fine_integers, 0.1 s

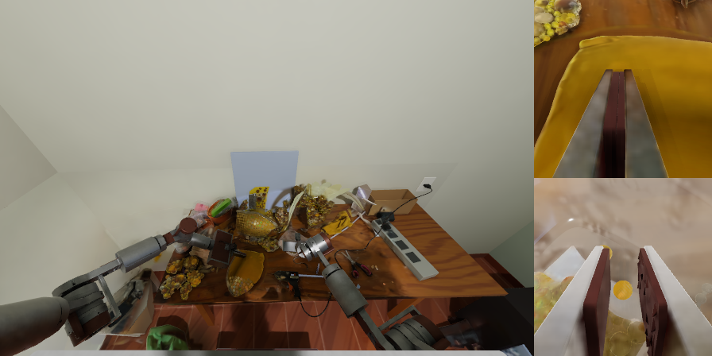R 614 -151 19, 63 -3 -78, -5 -100 -1, 13. L 525 116 54, 2 -82 -57, -100 -2 0, 0. Base. Camera 58 1 876, 80 0 -61, 0 -100 0
61350,-15129,1937,29475,-797,10495,1286,52486,11608,5405,16581,-16248,8732,0,0,0,0

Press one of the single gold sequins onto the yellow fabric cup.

61281,-15155,1980,29485,-896,10379,1383,52475,11619,5412,16580,-16248,8733,0,-1,-6,-1
